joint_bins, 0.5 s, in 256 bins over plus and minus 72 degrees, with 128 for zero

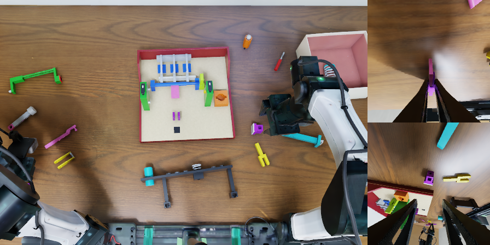R joints 0 95 66 -59 -18 80, 296 -201 100, 4 31 -95, -98 -17 -9, 47. L joints 49 103 57 -49 -7 53, 157 470 16, -16 1 -99, -6 -100 0, 14. Camera 24 27 900, 32 0 -95, 0 -100 0

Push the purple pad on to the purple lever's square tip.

130 133 122 137 128 135 132 128 128 128 128 128 128 0
